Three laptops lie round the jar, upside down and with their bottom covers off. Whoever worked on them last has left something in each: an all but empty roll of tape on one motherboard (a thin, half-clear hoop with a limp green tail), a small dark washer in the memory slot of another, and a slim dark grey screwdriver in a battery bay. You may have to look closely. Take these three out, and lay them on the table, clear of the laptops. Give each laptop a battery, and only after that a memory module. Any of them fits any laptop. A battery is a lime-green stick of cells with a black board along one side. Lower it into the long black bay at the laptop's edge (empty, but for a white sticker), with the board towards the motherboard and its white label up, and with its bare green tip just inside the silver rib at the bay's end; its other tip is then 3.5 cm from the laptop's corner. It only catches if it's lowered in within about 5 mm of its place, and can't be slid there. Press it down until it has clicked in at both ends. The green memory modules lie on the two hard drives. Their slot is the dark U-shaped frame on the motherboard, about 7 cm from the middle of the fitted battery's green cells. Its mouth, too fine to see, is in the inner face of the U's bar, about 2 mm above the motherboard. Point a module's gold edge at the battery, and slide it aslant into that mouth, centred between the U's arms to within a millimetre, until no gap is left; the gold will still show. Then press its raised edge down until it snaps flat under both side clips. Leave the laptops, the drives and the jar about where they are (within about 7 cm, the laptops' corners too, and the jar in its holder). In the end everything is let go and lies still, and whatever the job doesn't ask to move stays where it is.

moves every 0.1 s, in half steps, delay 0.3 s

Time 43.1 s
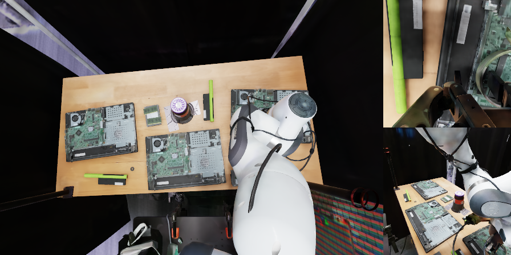C580 R560704277500600498488502599040e513566199

R506508508
R502502504
hold
R497494500
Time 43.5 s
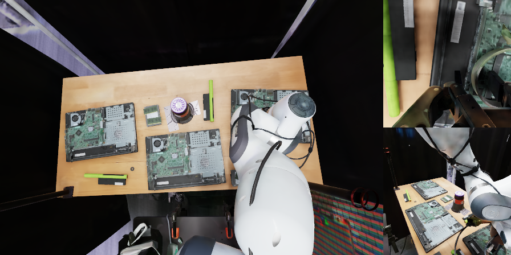C580 R560706280500600500488500599040e513568200

R497496497
R498496496
R497496495
R497496495
